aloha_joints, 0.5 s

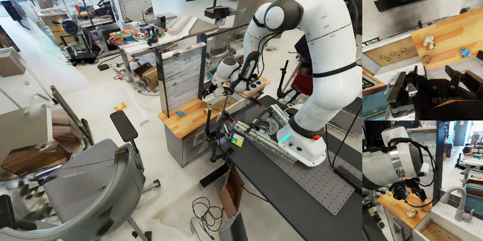R joints 9 43 -8 -125 -52 188 67, 561 94 124, 29 4 -96, 16 98 8, 89. Camera -109 727 884, 57 -33 -75, -50 -86 0
[0.158, 0.743, -0.136, -2.180, -0.906, 3.274, 1.162, 1.00]

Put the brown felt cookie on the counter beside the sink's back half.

done
